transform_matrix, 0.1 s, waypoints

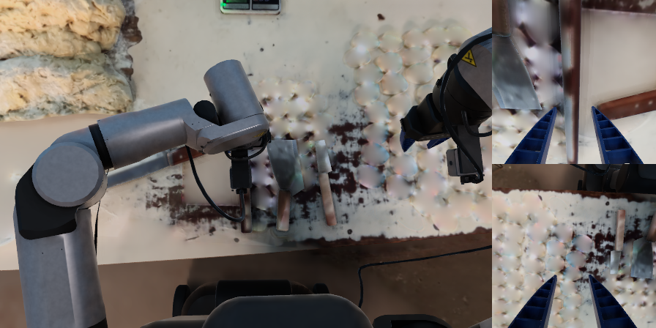R 355 -325 202, -19 -2 -98, -9 100 -1, 43. L 396 10 54, -1 0 -100, -5 100 0, 47. Camera 188 4 892, 20 -1 -98, -3 -100 0
right matrix: -0.977 -0.094 -0.191 0.355 -0.091 0.996 -0.024 -0.325 0.192 -0.006 -0.981 0.202; gripper: 0.043
left matrix: -0.999 -0.054 -0.009 0.396 -0.054 0.999 0.003 0.010 0.009 0.004 -1.000 0.054; gripper: 0.047

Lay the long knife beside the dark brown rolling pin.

right matrix: -0.977 -0.096 -0.190 0.355 -0.094 0.995 -0.022 -0.325 0.191 -0.004 -0.982 0.202
left matrix: -0.894 -0.449 -0.006 0.394 -0.449 0.894 -0.003 0.042 0.007 0.000 -1.000 0.071; gripper: 0.048
